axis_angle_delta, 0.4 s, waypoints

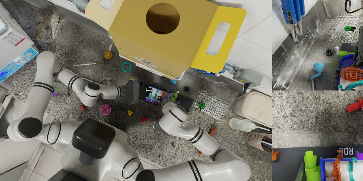R 318 -202 123, 25 2 -97, -8 100 0, 14. L 325 -113 130, 40 -65 -64, -91 -33 -24, 10. Camera 216 -84 933, 10 4 -99, 41 -91 0

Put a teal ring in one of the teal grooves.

right position: 0.0 0.0 0.0; rotation: -0.58 -0.81 0.09 0.1; gripper: 1.4
left position: 1.3 -2.2 -1.2; rotation: 0.34 -0.72 -0.60 11.0; gripper: 0.0
